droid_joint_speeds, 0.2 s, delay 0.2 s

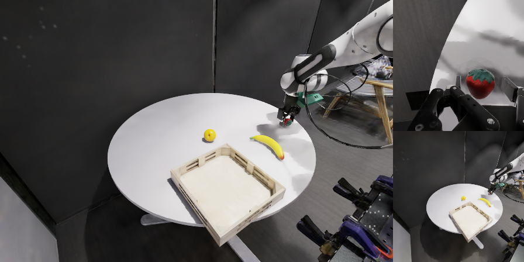R joints -28 66 0 -71 -1 136 -18, 648 -345 17, 0 0 -100, 15 99 0, 67. Camera 209 537 588, 68 -46 -57, -58 -81 -4

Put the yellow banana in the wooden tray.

[0.15, -0.67, -0.01, -0.78, 0.01, 0.13, 0.21, 0.18]
